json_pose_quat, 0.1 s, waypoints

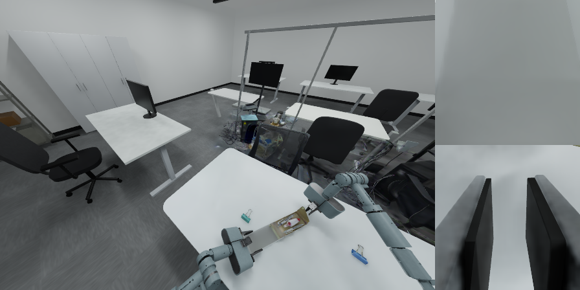R 532 -540 52, 0 0 -100, 93 36 0, 14. L 395 -188 25, 29 -78 -55, -94 -35 0, 75. Base. Camera 212 1 797, 79 0 -62, 0 -100 0
{"right": {"position": [0.532, -0.540, 0.052], "rotation": [0.002, 0.566, 0.825, -0.001], "gripper": 0.014}, "left": {"position": [0.395, -0.188, 0.025], "rotation": [0.272, 0.723, -0.501, 0.391], "gripper": 0.075}, "base": [0.000, 0.000, 0.000]}

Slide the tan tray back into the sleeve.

{"right": {"position": [0.531, -0.536, 0.044], "rotation": [0.000, 0.569, 0.823, 0.001], "gripper": 0.000}, "left": {"rotation": [0.270, 0.723, -0.501, 0.391], "gripper": 0.034}}
